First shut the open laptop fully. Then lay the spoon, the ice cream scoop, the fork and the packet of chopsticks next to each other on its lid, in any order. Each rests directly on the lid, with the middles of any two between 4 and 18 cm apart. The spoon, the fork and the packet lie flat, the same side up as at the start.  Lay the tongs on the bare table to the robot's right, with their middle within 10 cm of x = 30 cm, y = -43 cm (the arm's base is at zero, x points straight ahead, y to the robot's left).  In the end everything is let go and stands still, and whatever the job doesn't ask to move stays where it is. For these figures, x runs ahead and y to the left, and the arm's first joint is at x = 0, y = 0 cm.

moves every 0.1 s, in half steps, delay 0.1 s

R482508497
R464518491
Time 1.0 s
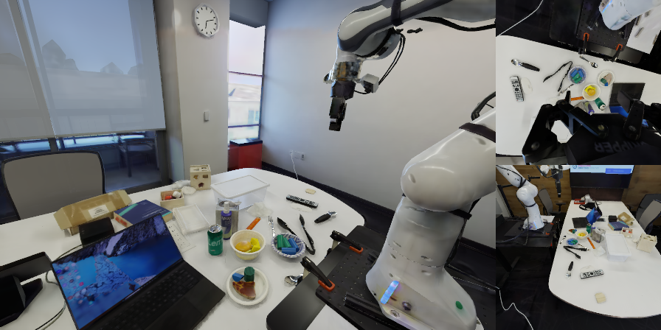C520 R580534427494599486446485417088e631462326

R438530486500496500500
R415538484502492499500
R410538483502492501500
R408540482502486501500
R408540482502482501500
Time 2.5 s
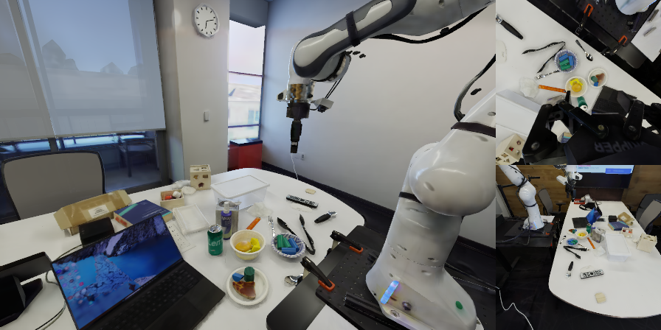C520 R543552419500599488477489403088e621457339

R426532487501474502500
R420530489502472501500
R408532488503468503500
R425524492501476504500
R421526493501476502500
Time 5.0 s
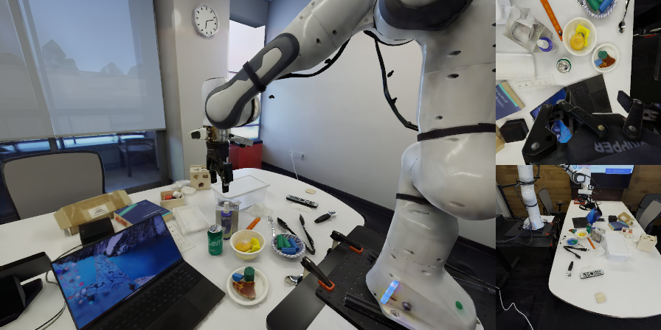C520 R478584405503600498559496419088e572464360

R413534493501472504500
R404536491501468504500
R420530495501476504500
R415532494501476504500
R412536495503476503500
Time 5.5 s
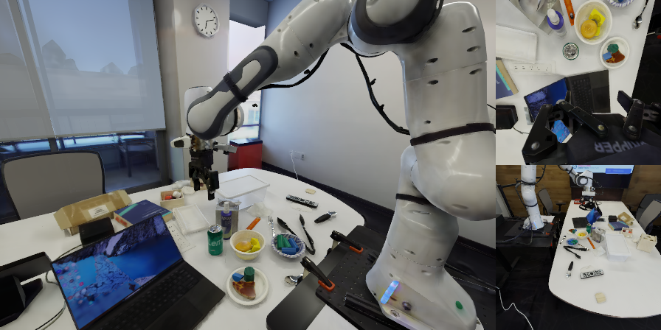C520 R467590402502600498570497428088e563469362

R402538492503474503500
R418530496503478503500
R416534496503482503500
R414534497502486501500
R412534497502488501500
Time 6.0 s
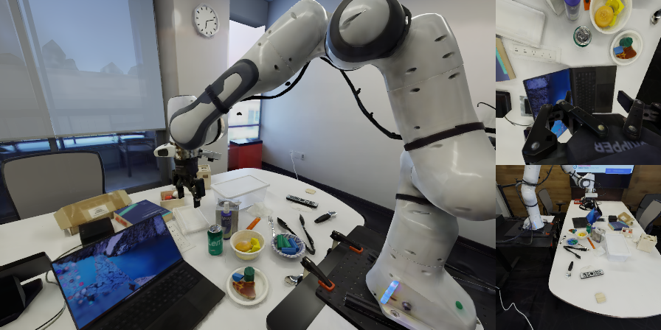C520 R453596399501600498578498438088e553476364

R431526498504490501500
R440524500504492499500
R446520500502494499500
R450516499
R456512500
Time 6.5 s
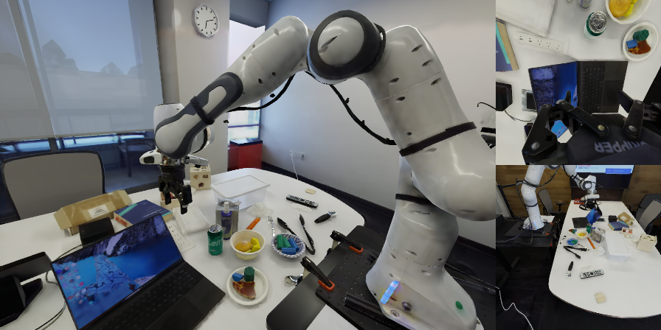C520 R443601398499600499580500441088e546483365

R465510499
R470508498
R473506499
R475506499
R475506499
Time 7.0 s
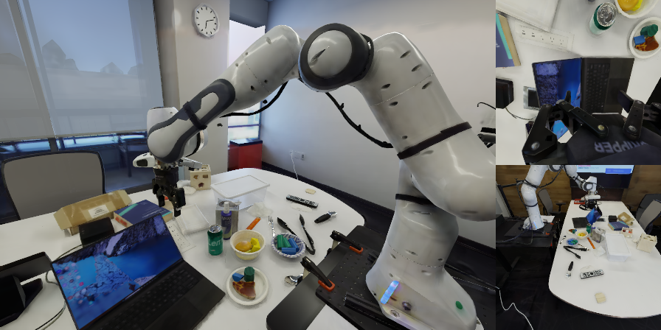C520 R438603397498600499581501441088e543487366

R474506497
R481504497
R485500498
R492498500
R494496502
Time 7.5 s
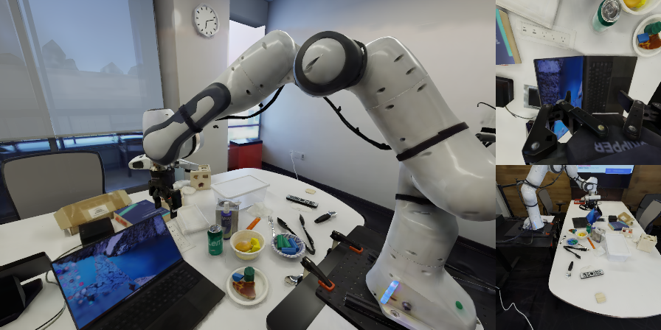C520 R435605397498600499581501442088e541490366

R496496501
R496496501
R496498501
R496500499
hold
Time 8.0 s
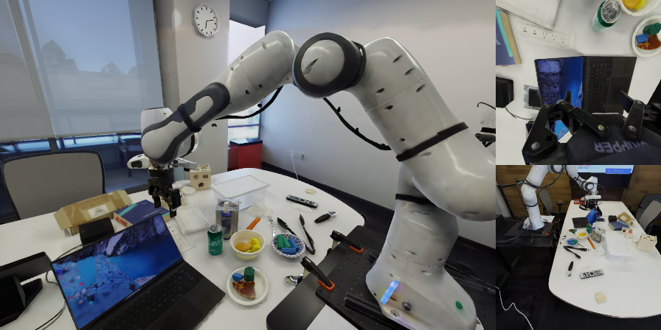C520 R435604397500600499581500442088e540490366

hold
hold
hold
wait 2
R488506510
R476516519
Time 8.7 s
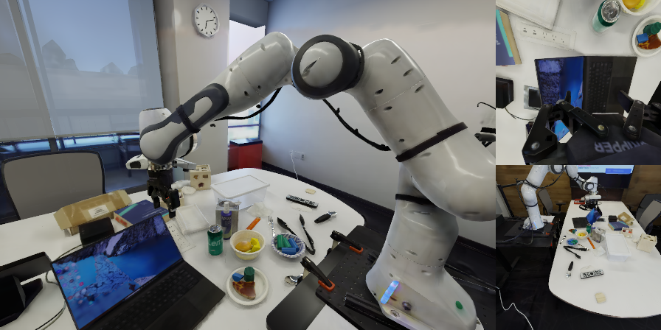C520 R434604397500600500581500441088e539492366

R458530535503500503500
R443544549505500505500
R452540544504500505500
R445546548504500507500
R440550552507500509500
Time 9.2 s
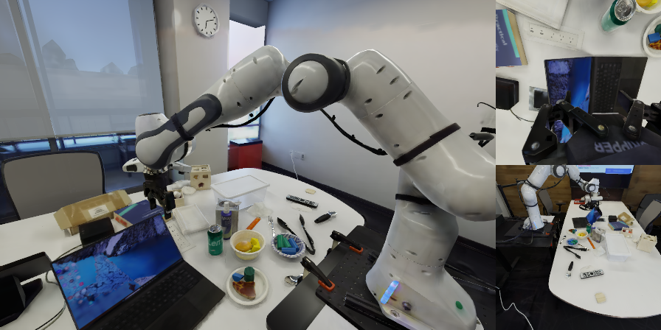C520 R428610402499600501581502441088e535500368

R431552557507500511500
R429562557508498512500
R429572557508498514500
R435568551508498512500
R443570543508498512500
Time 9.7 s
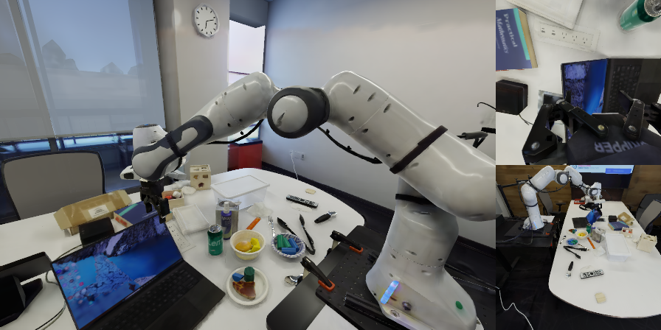C520 R419620410495600505580507441088e530515371

R450572537508498512500
R459572530506498513500
R464570527505498511500
R471566523503498510500
R480568516502498506500
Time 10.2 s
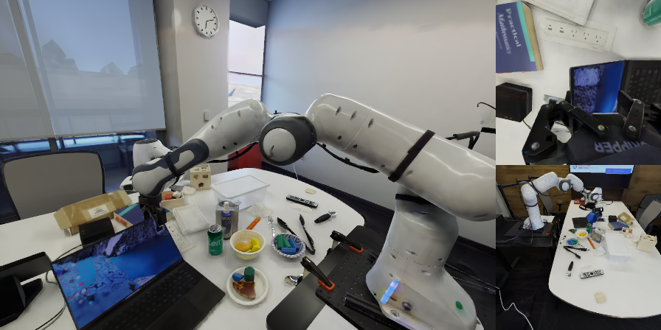C520 R413631414491599508580512441088e527529372

R488564510
R495560504
R511552493
R522546483
R533532476
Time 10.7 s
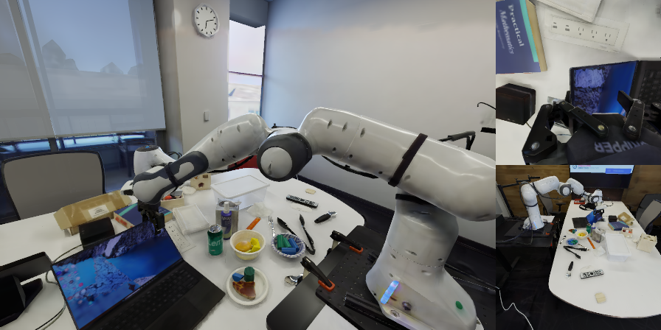C520 R410636416487599510579516441088e527536372

R543520469496498495500
R556502462493498491500
R568488452492498488500
R585474441489498484500
R597466432489498482500
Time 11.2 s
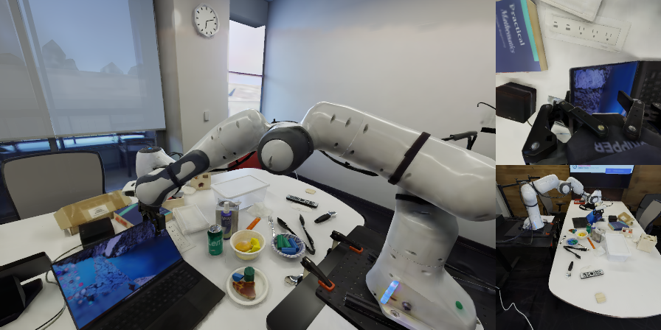C520 R412634415486599510580517442088e528529372

R611462422487500483500
R621462413486500481500
R618470416487500483500
R626478409487498483500
R632484406487498483500
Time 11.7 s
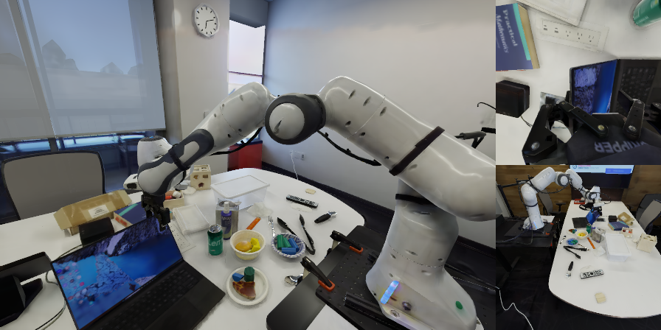C520 R420625409490599507580512441088e530514371

R616498418489498484500
R622502415489500484500
R606512425490500486500
R615514421490500486500
R620514417490500488500
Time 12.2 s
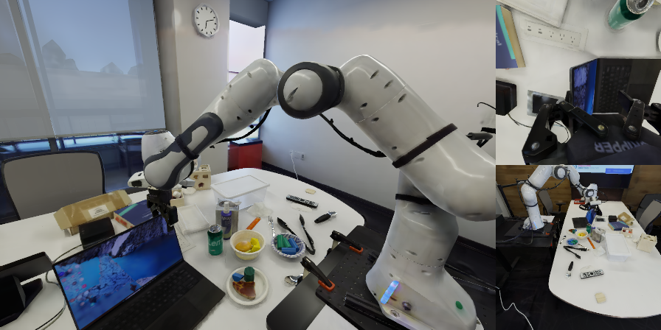C520 R432621400496600504581506441088e535499368

R626508415491500490500
R606502431494500493500
R604504434495500497500
R604510434
R611518430
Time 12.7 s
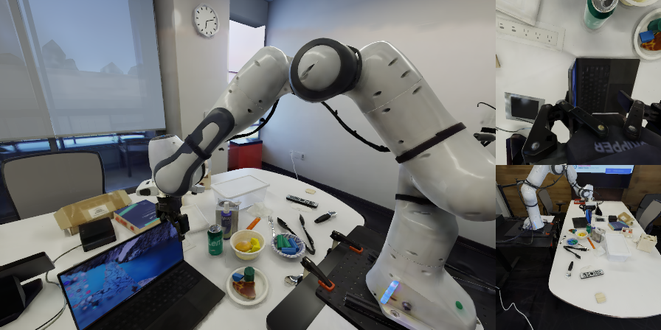C520 R444623390500600501581500442088e539492365

R596516440
R598524440
R598530442
R601538439
R586530451
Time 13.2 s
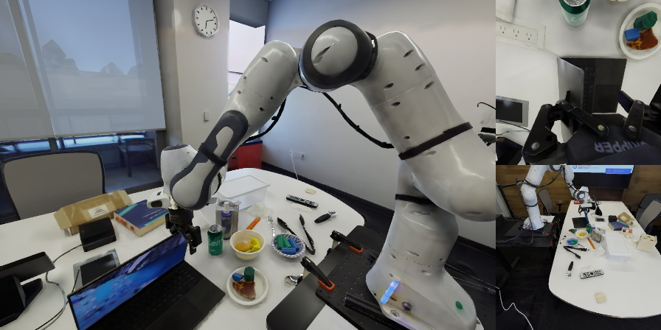C520 R457629381501600500581500442088e542487363

R583536454
R580542457
R581552455
R567540465
R562550468
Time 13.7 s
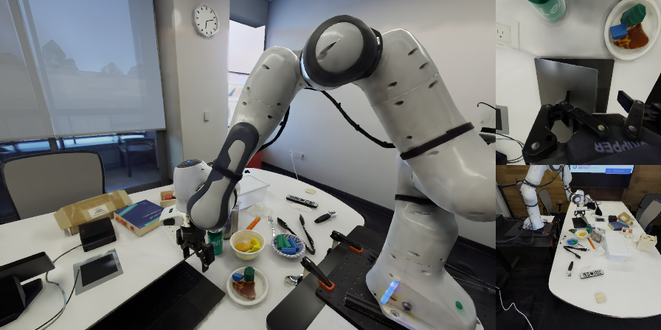C520 R468638373501600500581499442088e542487361

R557560472
R557572472
R546560479
R541566484
R534568488
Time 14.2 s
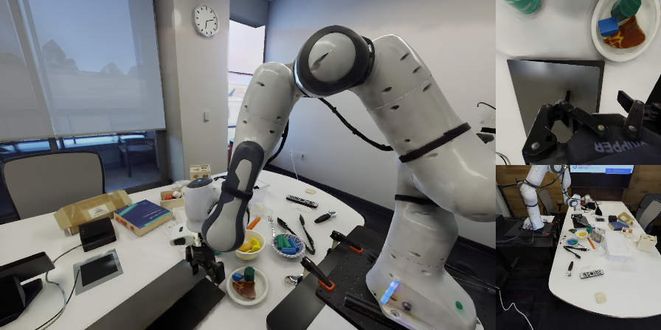C520 R475649367502600499581498442088e538491360

R529564494
R524564497
R519556501
R511548503
R504532507504502505500
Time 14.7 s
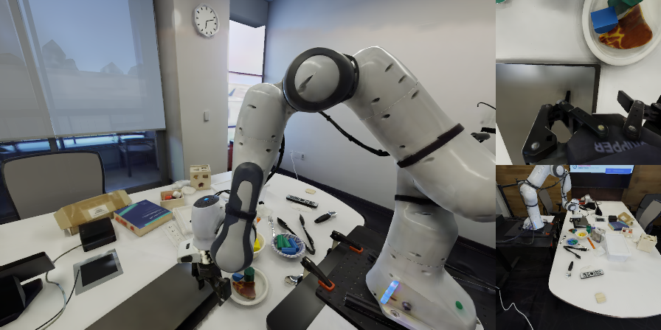C520 R480661365502600498581497442088e534498360

R500524508504502505500
R498520509504502505500
R496514509504500505500
R497512511504500505500
R499512511504500505500
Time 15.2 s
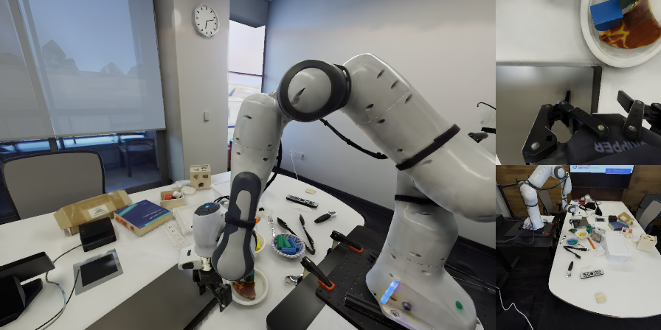C520 R480665364503600498581497441088e532502360

R499512511504500505500
R499512511504500505500
R499512511504500505500
R501514510504500505500
R501518510504500505500
R503522510
